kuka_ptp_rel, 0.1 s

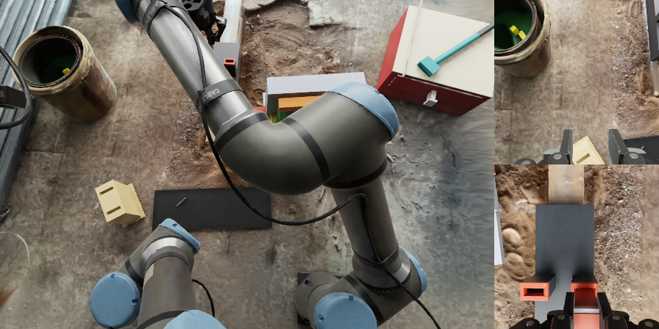R joints -53 -138 -38 -102 95 -143, 679 127 214, -17 0 -98, 1 100 0, 23. L joints -37 -63 -99 -96 76 51, 359 390 436, 34 0 -94, 0 -100 0, 35. Camera 159 -57 831, 27 6 -96, 8 -100 -4

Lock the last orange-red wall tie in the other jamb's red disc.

R: PTP_REL {A1 -0.04, A2 -0.17, A3 2.00, A4 -1.82, A5 0.15, A6 0.18}
R: GRIP(0.0)
L: GRIP(35.5)
